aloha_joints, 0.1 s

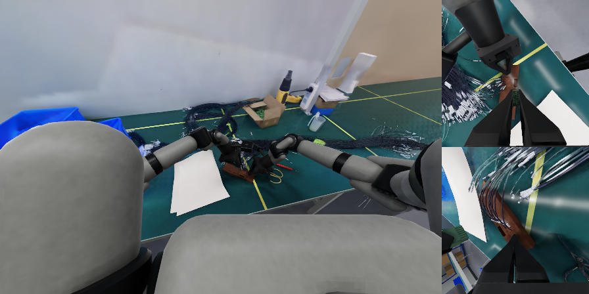R joints -29 40 -45 -89 83 60 0, 444 -83 25, -2 58 -81, 27 -78 -56, 0. L joints -26 36 -44 -112 -13 23 -74, 440 -21 98, -19 -54 -82, -94 35 -1, 11. Torso joints 615. Base. Camera 63 58 601, 69 0 -72, 0 -100 0
[-0.447, 0.630, -0.776, -1.952, -0.221, 0.396, -1.286, 0.12, -0.515, 0.695, -0.790, -1.556, 1.442, 1.039, -0.005, 0.00, 0.615, 0.000, 0.000, 0.000]

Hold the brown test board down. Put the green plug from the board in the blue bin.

[-0.424, 0.736, -0.720, -2.050, -0.152, 0.455, -1.241, 0.00, -0.508, 0.701, -0.798, -1.547, 1.438, 1.037, 0.018, 0.00, 0.615, 0.000, 0.000, 0.000]
